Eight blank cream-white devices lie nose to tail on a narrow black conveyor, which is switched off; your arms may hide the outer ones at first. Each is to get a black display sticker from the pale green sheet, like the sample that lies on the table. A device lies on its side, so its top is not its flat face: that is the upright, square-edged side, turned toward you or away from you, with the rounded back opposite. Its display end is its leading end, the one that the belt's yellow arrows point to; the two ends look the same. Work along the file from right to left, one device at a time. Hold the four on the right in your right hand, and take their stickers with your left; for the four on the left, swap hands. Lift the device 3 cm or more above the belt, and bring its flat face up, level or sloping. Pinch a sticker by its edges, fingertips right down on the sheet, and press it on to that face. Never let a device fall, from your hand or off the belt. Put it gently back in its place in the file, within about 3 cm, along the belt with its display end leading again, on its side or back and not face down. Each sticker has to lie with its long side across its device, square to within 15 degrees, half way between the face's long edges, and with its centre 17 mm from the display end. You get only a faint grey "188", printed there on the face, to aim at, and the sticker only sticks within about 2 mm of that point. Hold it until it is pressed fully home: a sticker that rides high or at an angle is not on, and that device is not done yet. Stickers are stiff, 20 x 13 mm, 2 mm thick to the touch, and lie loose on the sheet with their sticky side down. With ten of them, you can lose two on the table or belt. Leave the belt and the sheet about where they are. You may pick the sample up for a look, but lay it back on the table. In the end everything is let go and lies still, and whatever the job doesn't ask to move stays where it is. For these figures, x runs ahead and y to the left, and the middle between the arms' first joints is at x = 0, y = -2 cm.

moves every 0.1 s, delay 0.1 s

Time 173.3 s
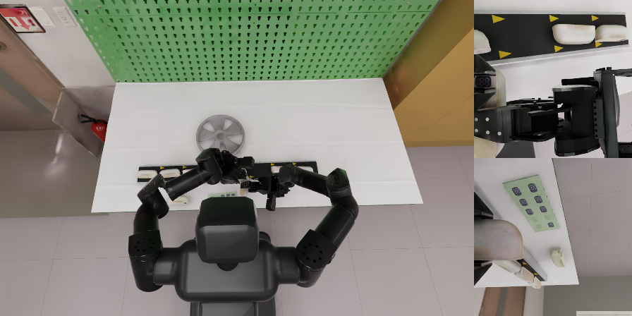C566 R505822354414550507450414508038e591729315 L507816365549587492485499401012e418752314

L501506497
R498498500 L500505497
R498498501 L500504497
R498498501 L500504498
R498498501 L500504498
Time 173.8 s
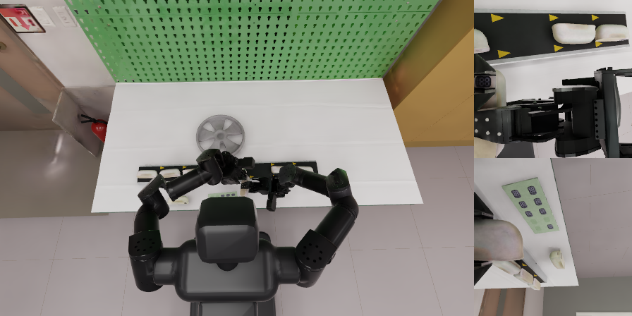C566 R506822354414551507450414508038e591730315 L507816365549587492485499401012e418752314

R498498501 L500504498
R498498501 L500504498
R498498501 L500504498
R498498501 L500504498
R498498501 L500504498500500500514
R498498501 L500504499500500500508
R498498501 L497498500500500500506
R498498501 L493493501
